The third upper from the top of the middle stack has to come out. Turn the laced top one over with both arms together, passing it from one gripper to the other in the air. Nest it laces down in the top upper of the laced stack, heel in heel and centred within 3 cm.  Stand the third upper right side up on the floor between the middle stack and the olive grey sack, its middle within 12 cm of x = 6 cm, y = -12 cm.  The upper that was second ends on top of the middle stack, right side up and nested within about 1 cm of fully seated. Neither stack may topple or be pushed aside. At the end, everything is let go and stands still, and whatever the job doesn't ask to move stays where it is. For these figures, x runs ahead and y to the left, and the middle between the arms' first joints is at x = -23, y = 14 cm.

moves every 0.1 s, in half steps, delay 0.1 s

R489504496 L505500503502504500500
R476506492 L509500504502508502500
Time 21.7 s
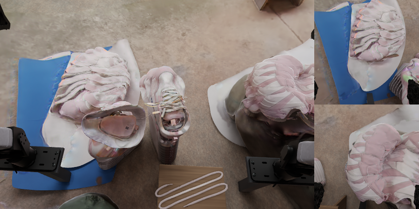C563 R609613351499589545600504494094 L393611361505589546600499491094

R452514485502498500500 L518502511506516501492
R432514477 L530502517511524502492
R444506476508502498500 L530502517510524500495
R447504478510506498500 L536494517512528500474
R446508482508508498500 L538490519516530499474
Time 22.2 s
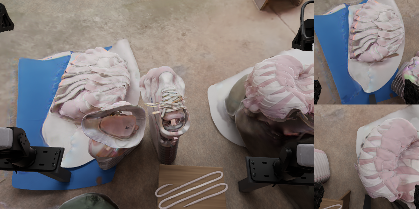C563 R597617347496590543600504501094 L396612363507588547598501483074

R433516478506508499500 L545492520518534500487
R455508486508510498500 L538492515514528499500
R458508486508514498500 L539488513518528499489
R454510484510514498500 L542482514520530498489
R437514480508510498500 L547486513520536498494
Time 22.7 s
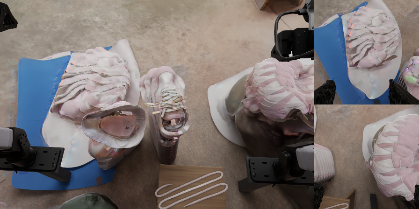C563 R582621342495590543600503505094 L401613366513586550595503468052

R458508486508512500500 L541482510518530499500
R461506489510516500500 L540482508520530498500
R455510488510516500500 L544482508520532498500
R435516480510510500500 L551482508522534500500
R457510490510512500500 L542480506520530498500
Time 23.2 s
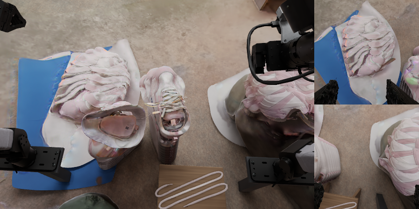C563 R568625337494590544600502509094 L407614368521583552588507454052

R458512494508514498500 L542480506520530498500
R450518495508514498500 L544478506522530498500
R433524489507510497500 L550480505524534497500
R452518493508512498500 L543480502520530498500
R454516495508514498500 L541476502522530498500
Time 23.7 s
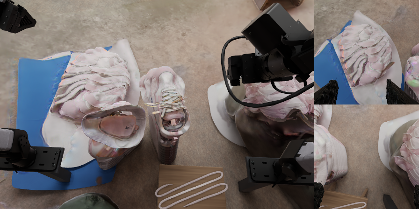C563 R555629332494589545599502511094 L413614369528580554580511442052

R450516493508514498500 L545476501524532497500
R432522487508508498500 L551478500524536497500
R450514493508510500500 L544478497522530498500
R448506496511510502500 L545476499522530498500
R444504495511510502500 L546476497524530497500
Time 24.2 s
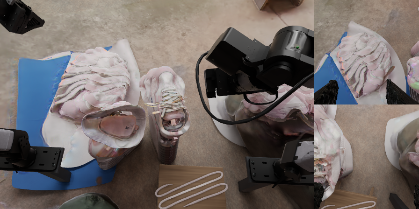C563 R544634329495589545600500510094 L419614370535576555571517431052

R425508490511506502500 L550476496524534497500
R440500497511506504500 L542476496522528496500
R440496497513508506500 L542474496524530495500
R436496496513506506500 L546474493524532495500
R423500491513504504500 L549474490526534495500
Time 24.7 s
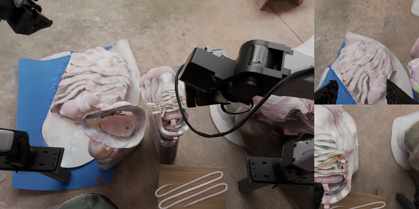C563 R530638324495589545599499512094 L425615370542572555560523423052

R440500495511506502500 L543472492524530495500
R449498498511506502500 L539474490522526496500
R458492502511506504500 L535472491520524496500
R459492500511506504500 L533474490520522496500
R465494501511504502500 L529476490517520495500
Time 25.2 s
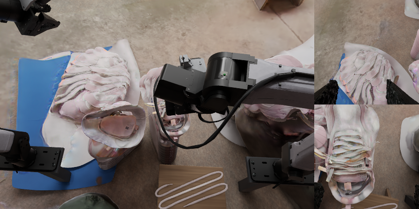C563 R519642321494588546599500513094 L430614370548569554550529419052

R472492501510504500500 L526478489515518495500
R476490505508504500500 L524476489515516495500
R479490506508504500500 L524476489513516495500
R483490505508504500500 L522476490513516493500
R482492503508504500500 L520478490513514493500
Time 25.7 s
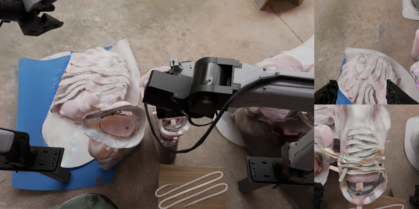C563 R515643320494588547599500513094 L432614370551567554546532417052

R480492502510504500500 L520478490513514493500
R485492505510504498500 L520480488511514496500
R491490506510504498500 L518478488511512494500
R496488509508504498500 L516476489511510494500
R500486508508504500500 L514478489509510494500
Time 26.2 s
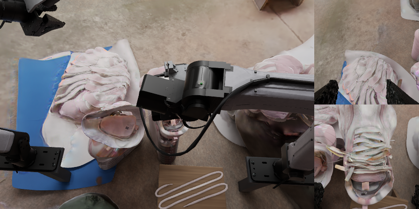C563 R512644319494588547599500513094 L433614370552566554544533416051

R500486508508504500500 L514478489509510494500
R500488508508504498500 L514478487509510494500
R500488508508504498500 L510480490507508495500
R501494504 L507486493506504497500
R507500503 L504496497
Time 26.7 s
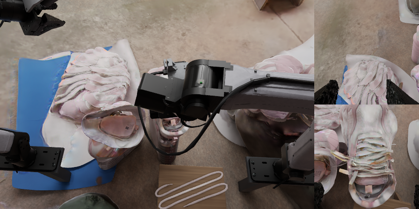C563 R511641321493586550599502511094 L434611368556563554542535416051

R508502500
R508504498
R506504499
R504502499
hold
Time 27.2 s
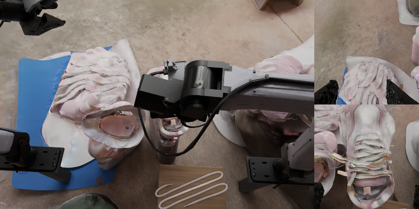C563 R511642321495586551599500511094 L435611368556563554541535416051

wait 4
R499508504
R498518509
R496540523
R494564534
R495584546
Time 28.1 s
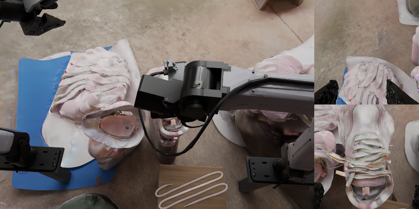C563 R512645322496586551600499510094 L435611368556563554541535416051

R489584547
R482566534498494502500
R481556526497492505500
R482550522497492507500
R488550521497494505500
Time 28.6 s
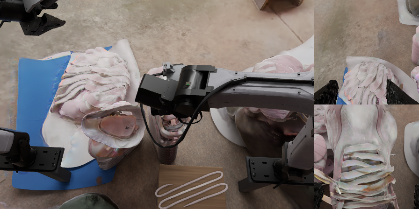C563 R512655329498585552600497509094 L435611368556563554541535416051

R491542514494494503500
R490540510494494503500
R491536508494496503500
R493540507494496503500
R495540507494496501500
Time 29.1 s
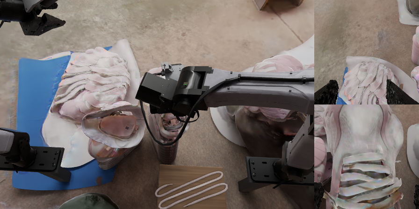C563 R511659332497585552600498509094 L435611368556563554541535416051

R497538507494496501500
R497536507494496501500
R497536507494494503500
R497534505494494501500
R498530500492496502500
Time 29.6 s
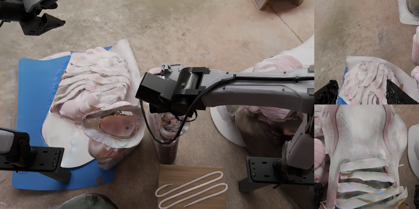C563 R511662334497585552600498509094 L435611368556563554541536416051

R496524499494496503500
R498522498494496503500
R498520498494496503500
R500520498494496501500
R500516498494496501500
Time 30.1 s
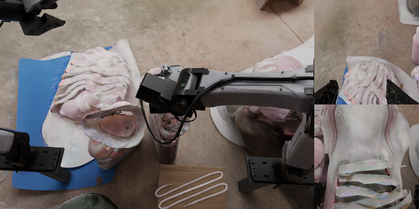C563 R511664334497586551599498510094 L435611368556563554541536416051

R498510498
R498506498
R498502498
hold
hold
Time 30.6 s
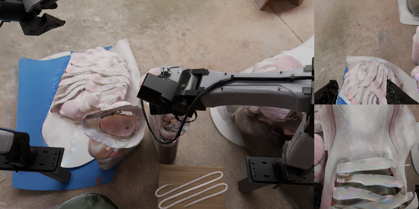C563 R510665334495587550599499512094 L435611368556563554541536416051

hold
R500498500500500500495
R500498500500500500495
R502498500500500500491
R502496500500500500491
R504496499502502498491
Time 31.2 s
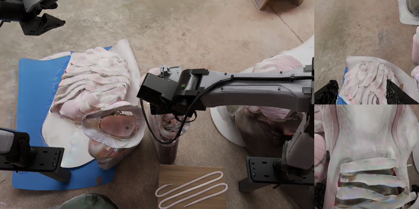C563 R510665334494587549599500512087 L435611368556563554541536416051

R504496499502502498495
R504492497502502500495
R503488495502500500495
R504478489502500500506
R505468485
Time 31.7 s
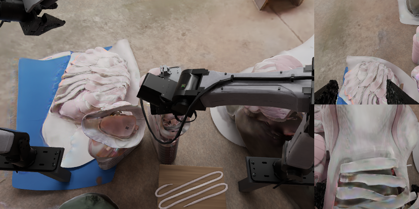C563 R510665334494587549599500512087 L435611368556563554541536416051

R506458478
R507448474
R506444478
R504442487503504506500
R501446494505506507500
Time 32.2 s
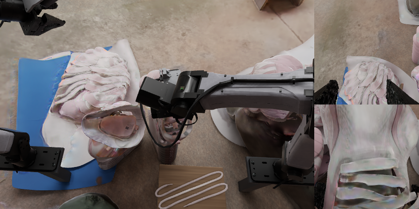C563 R511664330497588548599496513087 L435611368556563554541536416051

R499448496506504509500
R497452496506504509500
R498452498506504509500
R498452498506504509500
R498454498506504509500
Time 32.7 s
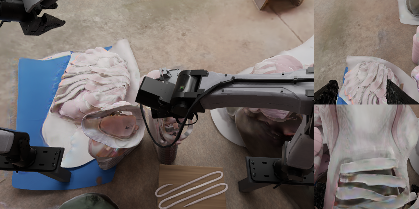C563 R511663330498588547599496512087 L435611368556563554541536416051

R496458499506502509500
R496472503505502507500
R497488505
hold
R498504502
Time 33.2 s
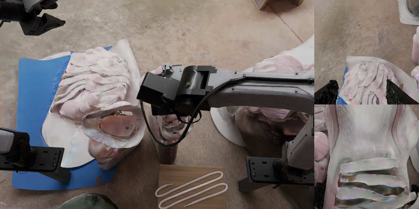C563 R511657329495587549599500511087 L435611368556563554541536416051

R498504502
R498504500
R498504500
R498504500
R498504500
R498504500
R498504500
R498504500
R500494498
R501486496
R504460487
R509436482
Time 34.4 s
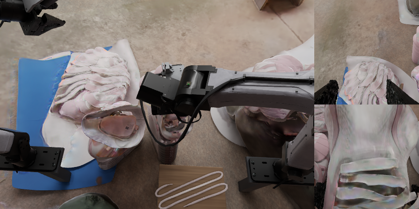C563 R510656329494587550599500511087 L435611368556563554541536416051

R514418477498500500500
R524408475496500503500
R527430481
R528442484491498508500 L506500499502504500500
R524454487487494515500 L512498498504508499500
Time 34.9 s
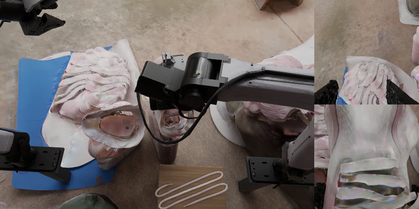C563 R510642327491586550599504512087 L435611368556563554541536416051

R515464493478488525500 L525498493510518500500
R508470498474484534500 L541494490518526500500
R502486502471480538500 L556490485526538499500
R490498500470474543500 L566480481534544497500
R477500496468470547500 L569472476540548496500
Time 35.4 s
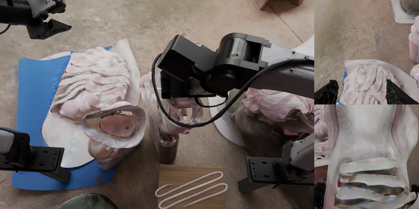C563 R515636329475588540597522513087 L440615367561562549529540413051

R469492496469468551500 L572466472544550496500
R462482495472468554500 L570462470546550493500
R460478494473466558500 L567462469546550493500
R460474492473466558500 L564464465545550491500
R462472491475466560500 L565464459545550491500
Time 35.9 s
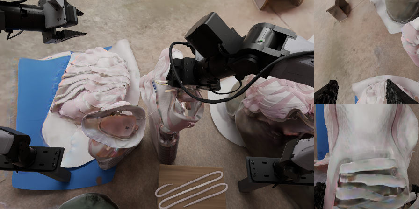C563 R515636332451584522587547514087 L452614361574552541505557418051

R459466490475464562500 L563464455547548491500
R461462489476464564500 L562464451547548489500
R461456489478464565500 L558464450549548488500
R463452489478464567500 L555464448548548487500
R467450486480464567500 L552464445548548487500
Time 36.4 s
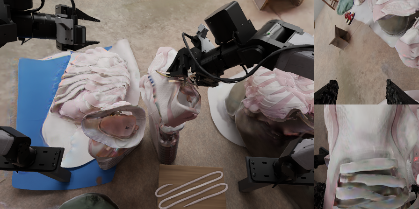C563 R513636335429570504570571510087 L462614354586543529486574434051

R469448488481464569500 L550464441548546485500
R471448489481464569500 L547464438548546485500
R473450489478464567500 L542464435548546483500
R476454490476464566500 L540464433550546482500
R478460490474464564500 L536466432549544480500
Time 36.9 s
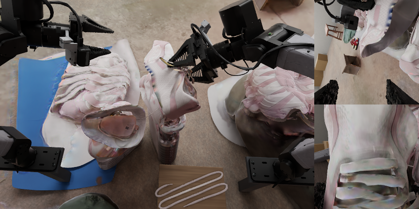C563 R510631337411544490544590506087 L470614344593533514476587458051

R484464489477466558500 L532468433547542481500
R489464486483468550500 L525470440541538480500
R495462485490470545500 L520470447537532483500
R499468482494474534500 L513472461528524484500
R502476481497476527500 L510472466524520487500
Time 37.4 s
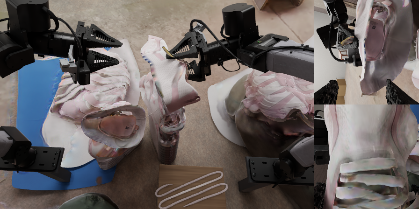C563 R507628339404521480522598498087 L475613335597525501476595481051

R504484481496478521500 L506476468522518488500
R508492480495480517500 L506480466520518488500
R509498482495482515500 L506482466518518488500
R509500482496482513500 L506480468517516491500
R509502482498482513500 L504480471517516491500
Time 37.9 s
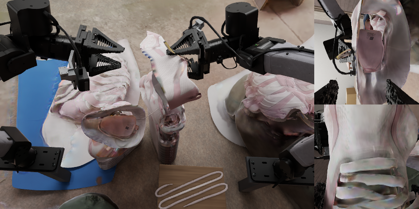C563 R506625339404514477516599497087 L477612332598521495478597491051

R511504482500484510500 L504480471517516491500
R511506482500484508500 L501482475513512491500
R509504484499486506500 L500484480511510492500
R505498485501488506500 L499486484507508493500
R504496487501490504500 L499484486507506493500
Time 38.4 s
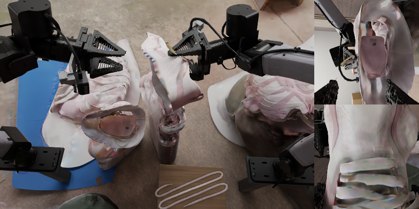C563 R507625338404511473512599497087 L478612330598520492480598496051

R502498491500494502500 L499484486505506495500
R501500496 L499484486505506495500
L498486488505506495500
L499490494504504497500
L500494498
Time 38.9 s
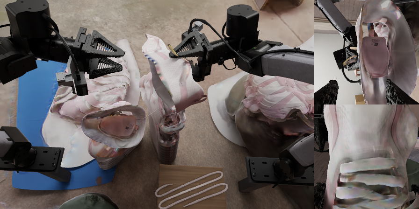C563 R508625336405510470511599497087 L477610328598518490482598498051

hold
hold
L510500500
L518500500
L541502500
L560506507498494498500
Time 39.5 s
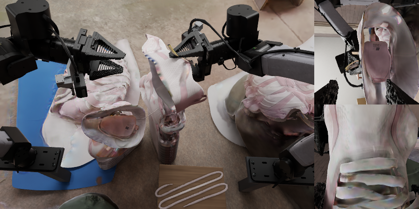C563 R508625336405510470511599497087 L479610326598517487483598500051

L576510516496490501500
L576504522496488499500
L556494528498486498500
L548488527499486496494
L543488524499486496494
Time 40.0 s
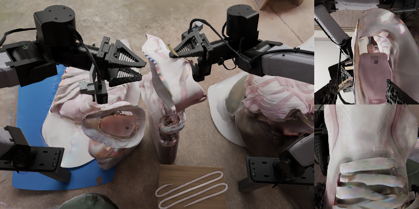C563 R508625336405510470511599497087 L490614324597518485481598499049

L543492522500488498500
L539496523498488498493
L535494524498488498494
L533494522498488498500
L532494520498490498500
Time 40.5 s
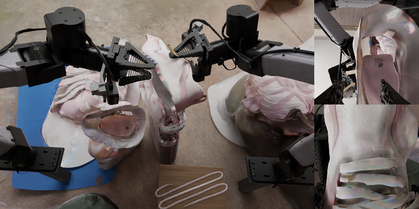C563 R508625336405510470512599497087 L496614324597518486482598500040

L527494521498490498500
L527496521498490498495
L526496519498490498495
L524494520498490498500
L520494520498490498500
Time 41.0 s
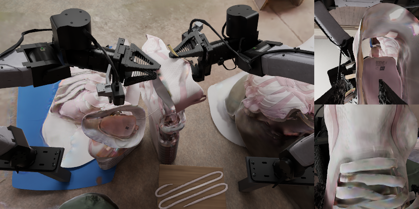C563 R508625337405510470512599497087 L498614324598518487482598500036

L516492521498490498494
L514492522496492501494
L514494520496492501488
L514496520496492501488
L509504517496492501488
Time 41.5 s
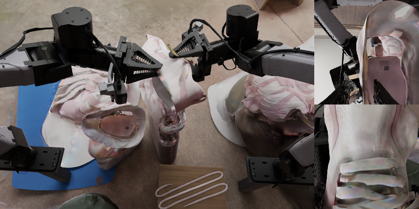C563 R508625337405510470512599497087 L500613325598517488483599500021

L506504511496494501489
L503498506500498500490
L502496502500500500493
L500496500502500500495
L500496500502500498495
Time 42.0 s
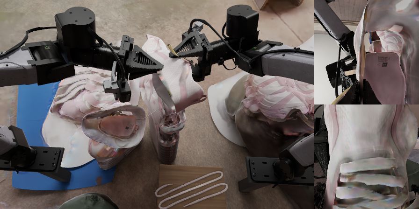C563 R508625337405510470512599497087 L500614326598518491482598498005

L500496500
L500496498
L500496498502500498504
L500496498
L500496498
L500496498
L500496498
L500496498
L500496498
L500496498
L500496498
L500496498
hold
L500496500
hold
R500498500500500500514
R500498500500500500507
R500498500500500500505
hold
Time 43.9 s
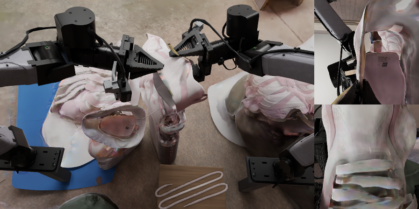C563 R508625337405510470512599497093 L501614326598517491483598498005

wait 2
R509498502
R517498505
R536496509
R558494513
R563496510501500494500 L498504498499498504500
R559496501504500489500 L495506495495494507500
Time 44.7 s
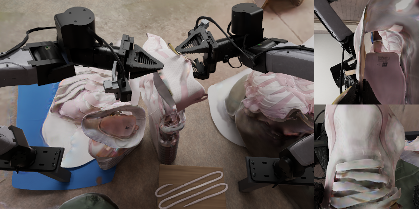C563 R514627342404512475513599496093 L501613326598516491484599499005

R538502484506502480500 L492512491491486514500
R521512473509506472500 L487518486485478519500
R511526471511512461500 L480524481477468527500
R505534475514516455500 L477534484472460532500
R507538474517516452500 L473546489468454537500
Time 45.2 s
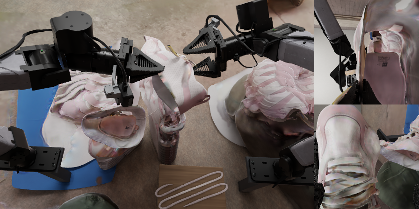C563 R518629341406530481530595501093 L500611321598520499480598493005

R516538477519516449500 L473552495467450541500
R525538481521514449500 L469552500467448541500
R531534482523512449500 L467540500469446539500
R541532480522510447500 L464528501470444536500
R546530477522508447500 L461520499472444534500
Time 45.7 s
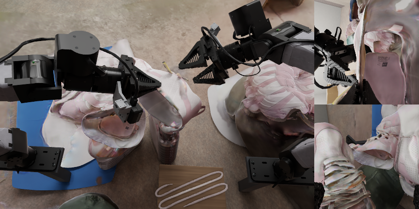C563 R521637337419558492557582508093 L499618315590540516466589471005

R555524477524506446500 L457522500472444536500
R561522476524504446500 L458530502473444538500
R567518477526502446500 L458544502473444540500
R573514478526500446500 L459558500472444544500
R577510479526498446500 L455566499472444546500
